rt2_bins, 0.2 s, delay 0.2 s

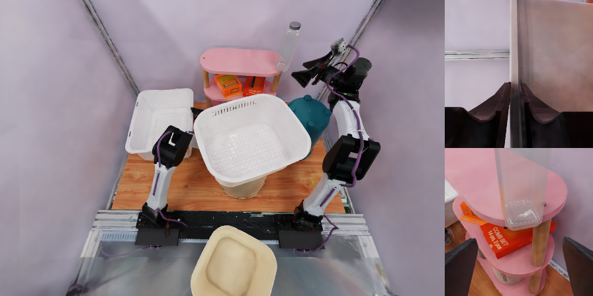R 539 -293 400, 67 73 9, 74 -67 -1, 85. L 548 189 145, 93 37 -1, -2 2 -100, 11. Camera -112 11 859, 51 2 -86, 2 -100 -2

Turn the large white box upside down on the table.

0 128 128 128 128 128 128 0 128 128 128 128 128 128 255
